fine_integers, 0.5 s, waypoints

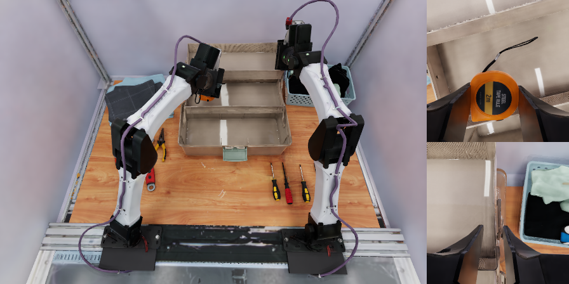R 606 -228 230, 84 1 -54, 2 -100 0, 26. L 490 52 198, 67 -15 -72, -24 -97 -2, 56. Camera -114 12 854, 50 2 -86, 2 -100 -2
60605,-22773,22997,-27535,-242,-14959,2582,49036,5154,19776,28272,-3562,11387,5584

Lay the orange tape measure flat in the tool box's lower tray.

60576,-22782,23075,-27602,-166,-15112,2608,51032,5395,15376,28375,-3587,11315,4492
